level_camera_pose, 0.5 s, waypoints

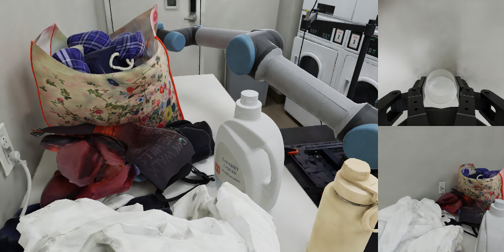R -147 524 1250, -1 100 0, -63 -1 78, 40. Camera 551, 0 50 87, 100 0 0
R463631562499600500437499578040

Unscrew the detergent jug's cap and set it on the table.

R463633562500600500437500578000
